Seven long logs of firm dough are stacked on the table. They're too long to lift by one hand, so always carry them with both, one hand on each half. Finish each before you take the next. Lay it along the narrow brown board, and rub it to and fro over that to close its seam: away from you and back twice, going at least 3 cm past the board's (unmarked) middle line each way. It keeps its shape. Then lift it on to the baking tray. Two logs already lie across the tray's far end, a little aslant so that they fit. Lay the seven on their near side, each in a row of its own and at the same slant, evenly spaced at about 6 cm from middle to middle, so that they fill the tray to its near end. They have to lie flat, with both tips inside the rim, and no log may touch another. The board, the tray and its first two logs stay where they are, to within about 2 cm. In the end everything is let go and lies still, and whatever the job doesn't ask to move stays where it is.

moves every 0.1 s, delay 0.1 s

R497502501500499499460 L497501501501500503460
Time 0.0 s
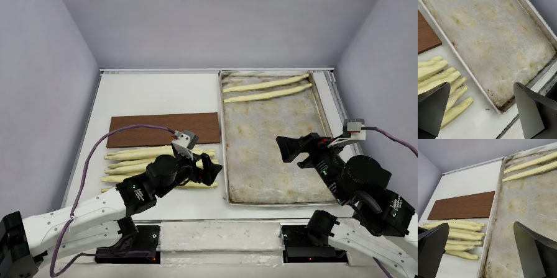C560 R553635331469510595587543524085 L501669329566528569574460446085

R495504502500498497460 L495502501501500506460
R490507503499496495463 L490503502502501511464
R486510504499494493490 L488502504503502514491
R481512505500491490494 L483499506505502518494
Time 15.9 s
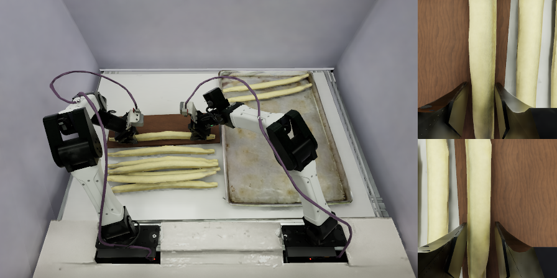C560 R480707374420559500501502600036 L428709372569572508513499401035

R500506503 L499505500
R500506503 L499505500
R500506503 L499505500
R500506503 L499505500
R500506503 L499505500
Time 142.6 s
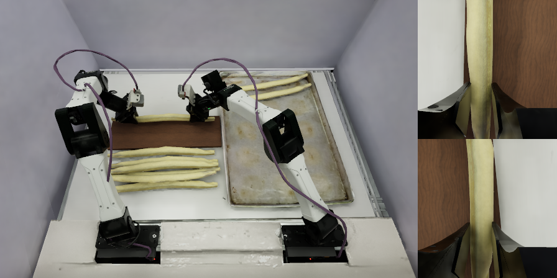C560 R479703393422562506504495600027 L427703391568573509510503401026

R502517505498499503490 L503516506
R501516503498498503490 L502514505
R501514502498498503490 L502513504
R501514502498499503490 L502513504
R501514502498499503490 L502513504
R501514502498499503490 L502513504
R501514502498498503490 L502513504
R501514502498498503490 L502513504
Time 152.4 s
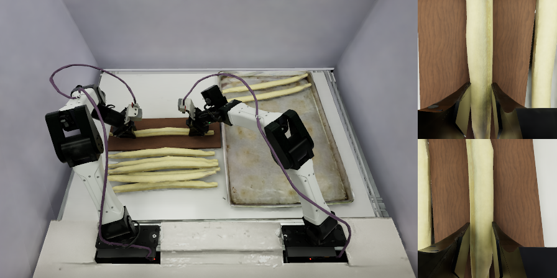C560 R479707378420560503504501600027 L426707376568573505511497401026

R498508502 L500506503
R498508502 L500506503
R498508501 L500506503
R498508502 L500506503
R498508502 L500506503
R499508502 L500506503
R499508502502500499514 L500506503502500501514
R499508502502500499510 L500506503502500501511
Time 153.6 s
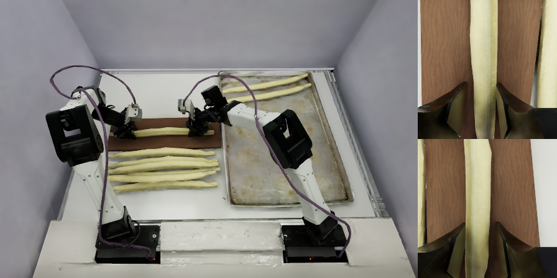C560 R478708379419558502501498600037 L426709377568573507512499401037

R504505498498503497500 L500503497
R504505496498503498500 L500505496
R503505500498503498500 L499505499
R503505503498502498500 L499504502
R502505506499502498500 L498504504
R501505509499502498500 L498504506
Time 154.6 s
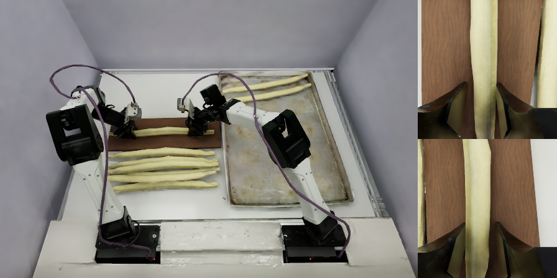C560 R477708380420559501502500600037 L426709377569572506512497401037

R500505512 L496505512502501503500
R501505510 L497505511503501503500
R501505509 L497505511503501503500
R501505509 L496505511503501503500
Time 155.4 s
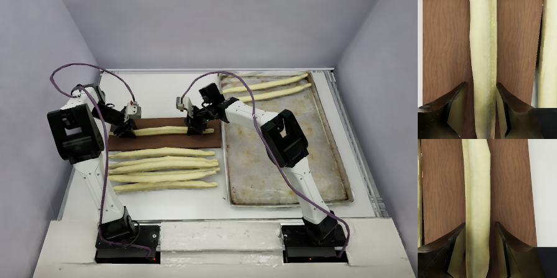C560 R476708381420560501502501600037 L426708378570571505512495401037

R502505508 L496505511504501503500
R502505508 L497505510504501503500
R502505508 L496505510504501503500
R502505508 L497505510504501503500
R502505508 L497505511504501503500
R501505511 L496505513504501503500
R501505515 L496505515504501503500
R500505518 L495505518504501503500
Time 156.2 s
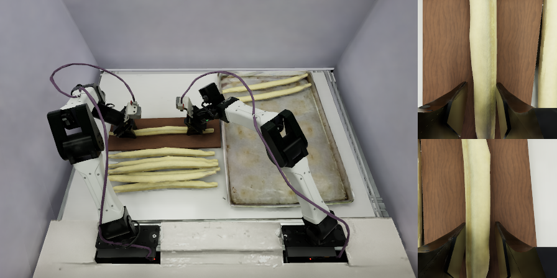C560 R476708381420560501502501600037 L426708378570571505512495401037

R501505519 L495505519504501504500
R502505517 L495505518505501504500
R503505515502502499500 L495506518505501504500
R503505515502502499500 L495506519505501504500
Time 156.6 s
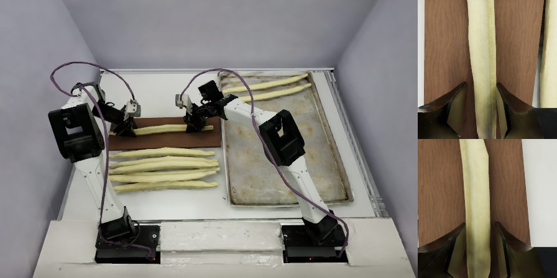C560 R475708383419559500501502600037 L426708379570571504512494401037

R503505514503502499500 L495506518505501504500
R504505512503502499500 L495506517506501504500
R505505508503502499500 L495506515506501505500
R505505506503502499500 L496506513506501505500
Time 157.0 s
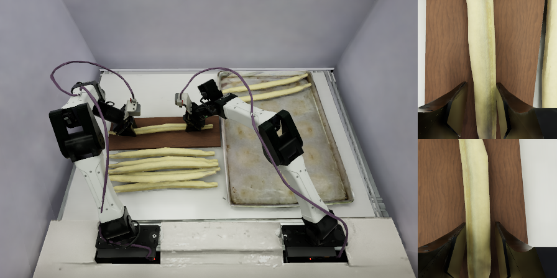C560 R475708385419559500501501600037 L426708380571571504513493401037

R505505506502502499500 L496506513506501505500
R505506506502502499500 L496506513506501505500
R505506506502502499500 L496506513506501505500
R506506506502502499500 L496506513506501505500
R505506506502502499500 L496506513506501505500
R505506506502502499500 L496506513506501505500
R505506505502502499500 L496506513506501505500
R505505505502502499500 L496506513506501505500
R505505505502502499500 L496506513506501505500
R506506505502502498500 L496506513506501505500
R506506505502502498500 L496506513506501505500
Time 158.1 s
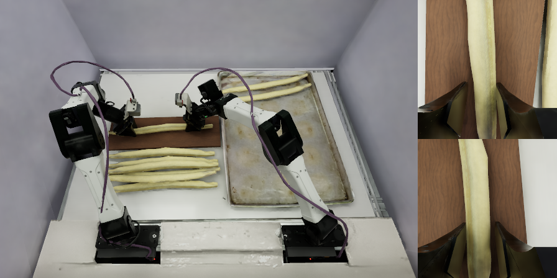C560 R475708385419559500501501600037 L426708380571571504513493401037

R506506505502502498500 L496506513506501505500
R506506505502502498500 L496506513506501505500
R506509505502502498476 L496509512506501505476
R506514505502502498476 L496511511506501505476
R506513506502502498481 L496511511506501505481
R506513506502502498485 L496511511506502505487
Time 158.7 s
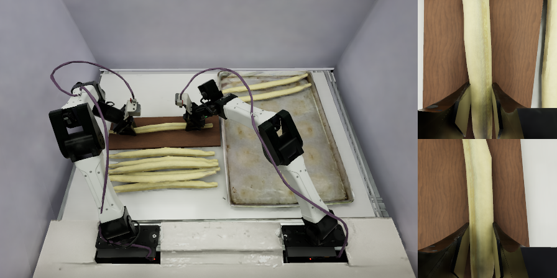C560 R475708385419558500501501600028 L426708380571571504513493401027

R506513507502502498485 L496510513506502505487
R506513508502502498485 L496511515506502505487
R505513509502502498490 L496511517506502505490
R505513510502502498490 L496510519506502505490
R505513511502502498490 L496510520506502505490
R504513513502502498490 L496510522506502505490
R504513514502502497490 L496511524507501505490
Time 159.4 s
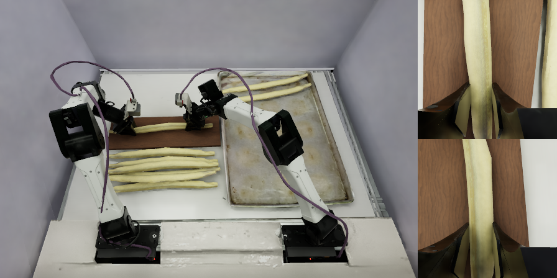C560 R475708385419558500501501600028 L426708380571570504513492401027

R503513515502502497490 L496511526507501505490
R503513515503502497490 L496511526508502505490
R503513514503503497490 L497511527508502505490
R504513512504503497490 L497511524508502505490
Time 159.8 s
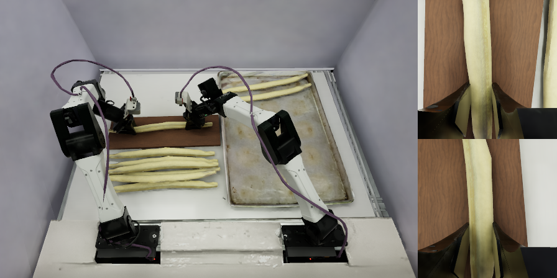C560 R474708386418558499500503600028 L426708381571570503513491401027

R505513510504503497490 L497511522509502505490
R505513510504503497490 L497511521509502505490
R505513510504503497490 L497511521509502505490
R505513509504503497490 L497511521508502505490
R505513509504503497490 L497511521508502505490
R505513509504503497490 L497511521508502505490
R505514509503503497490 L497511521508502505490
R505513509503503497490 L497511521508502505490
R505513509503502497490 L498511520508502505490
R505513509503502497490 L498511520508502505490
R505513509503502497490 L498511520508502505490
R505513509503503497490 L498511520508502505490
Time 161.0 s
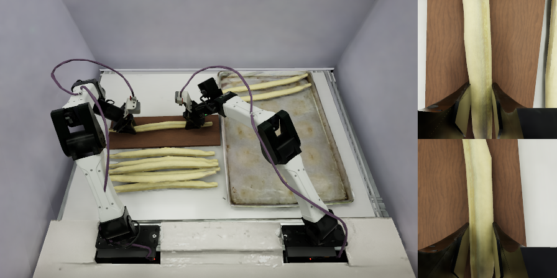C560 R474708387418558499501502600028 L425708382571570503513491401027

R505513509503502497490 L497511520508502505490
R505513509503502497490 L497511520508502505490
R500500500500500500490 L500500500500500500490
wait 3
R500495501 L500495501
R500489500 L500489501
R503480498501501499490 L503481501502500501490
R505472496 L505474502504501502490
R507471494502501498490 L506473502506501503490
R508469492503501498490 L507472502507501503490
R510468491503502498490 L509471501508501503490
R511469490502502498490 L510472502508501504490
R510470489 L508474502507501504490
R506470490 L505474501506500503490
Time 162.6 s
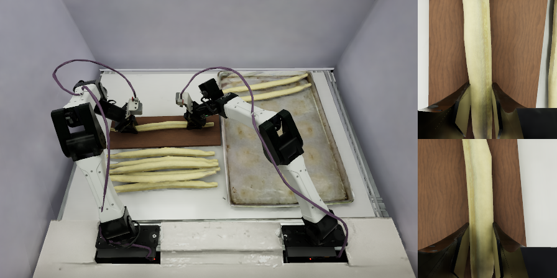C560 R476708386420560502502498600028 L427708382570571505512496401027

R504469490 L503474500505500503490
R503469490 L502474499504499502490
R503469490 L502474499503499502490
R503469490 L502473499503500502490
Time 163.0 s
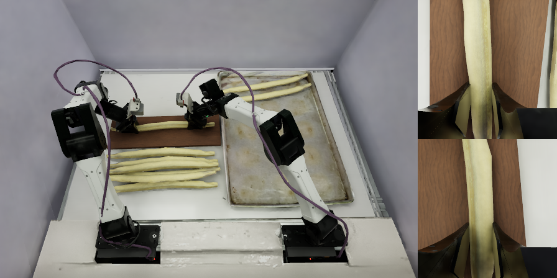C560 R477708386421561503502497600028 L428708382570571506512497401027

R502470490 L502473499503499502490
R501471491 L500474499503499502490
R498473493499499503490 L497477500504499502490
R496481495499499503490 L496484501503499502490
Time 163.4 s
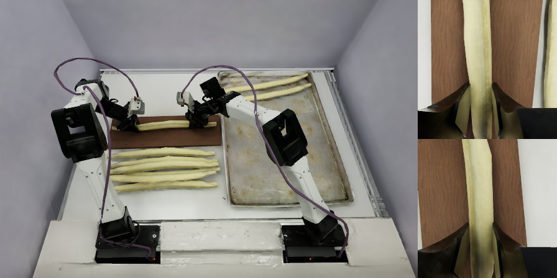C560 R478704385422562504503497600028 L429704382570571506511498401027

R496491496498499503490 L496494502
R496498497497500502490 L497503503
R497500497497500502490 L497505503
R496500497497500502490 L497505503
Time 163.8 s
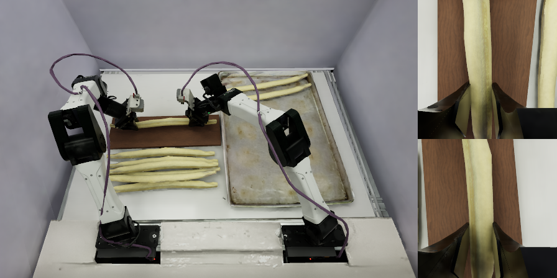C560 R479701385421561505503496600028 L430700381569572507511499401027

R497500497497500502490 L497505503
R497500498498500502490 L497505503
R497501498 L497505503
R497500498 L497504503
R497500498 L498504503
R498500499 L498504503
R498501499 L498504503
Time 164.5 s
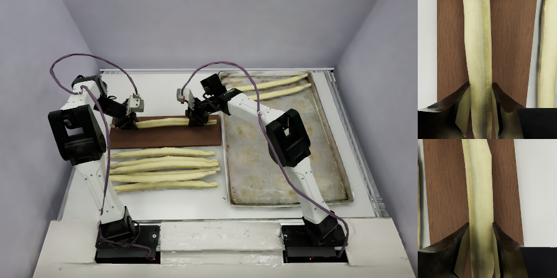C560 R478701385421561504504497600028 L429700381569572507511499401027

L498504503
L499503503
L499503504
L499502504
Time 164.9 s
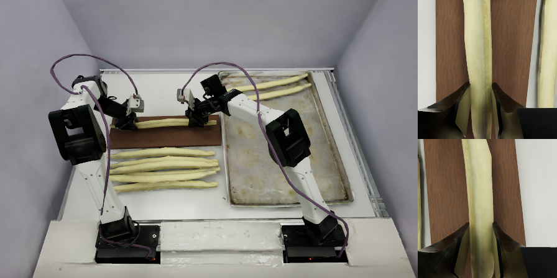C560 R478701384421561504504499600028 L429701381569572507511499401027

R499498501 L499501504
R499498501 L499500504
R499498501 L499499503
R499498501 L499499503
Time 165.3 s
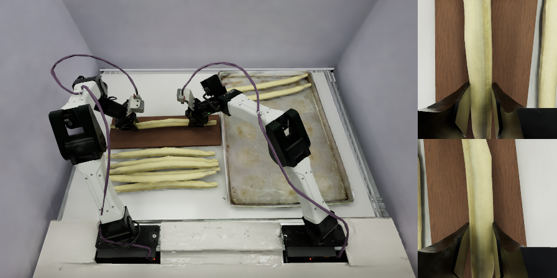C560 R478701384421561504504499600028 L429702381569572507511499401027

R499498501 L499499503
L499499502
L499499502
hold
hold
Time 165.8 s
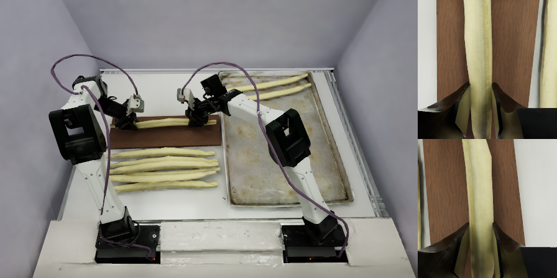C560 R478701385420560505505498600028 L429702382569572507511499401027

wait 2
R500488499500499500505 L500489500500500500505
R500476499 L500479500
R503466499500499499500 L503470500
R508461498499499497500 L508465497499499499500
R522468499499498494500 L522469495499499498500
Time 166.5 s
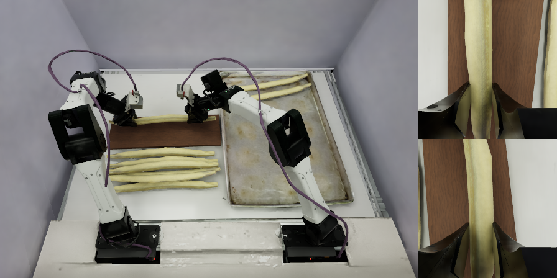C560 R477695387420559506505496600028 L428697384568573510511503401027

R536474500499498491500 L536471495499498497500
R541483500500497490500 L543472496499498498500
R549489504501498488500 L550473498500497498500
R552494505502498486500 L553475498501497497500
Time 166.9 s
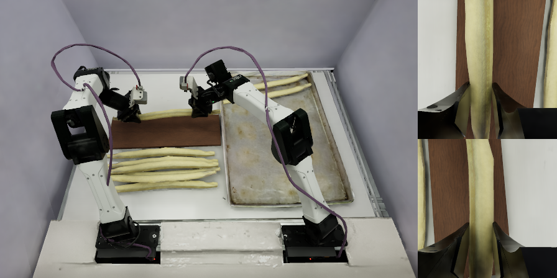C560 R484688389421562504503496600028 L435693387568572511512504401027

R553498506503497485500 L554479497500496496500
R555500507504497484500 L556481497500496496500
R556502508505497483500 L557481498501496495500
R556505508505497482500 L557482497501496495500
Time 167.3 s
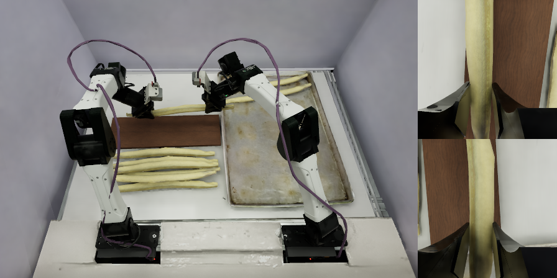C560 R497686392426567504501495600028 L448692390568572515513508401027

R557507509505498481500 L557481497501496495500
R559509511506498480500 L557481498501496496500
R559512511506499479500 L556481498501496496500
R560515511505498478500 L557481496500496496500
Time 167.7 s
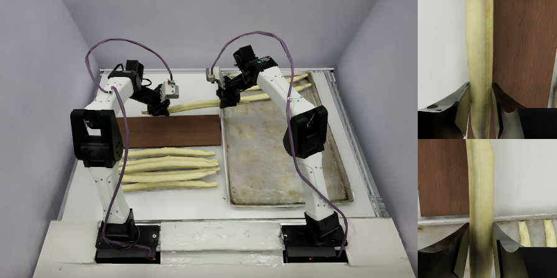C560 R511684396430572505499492600028 L462691394570569519515511402027

R560516511505498478500 L556481495500495496500
R560516512505498478500 L556479496500495496500
R560521513505498477500 L556481495500495496500
R560524513504498476500 L556483494499495496500
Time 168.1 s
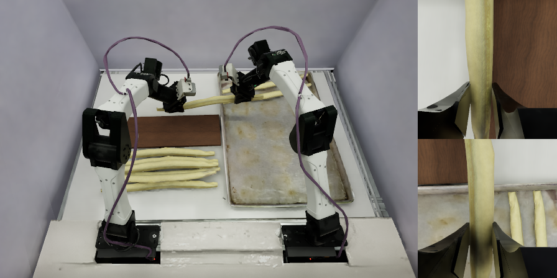C560 R525682400437577509498487599028 L477690397570567523517516403027

R561526514504498476500 L557484495499495496500
R562528515504498476500 L558485496499495495500
R563533516503498475500 L559487497498496496500
R564534518503498475500 L560487499498496495500
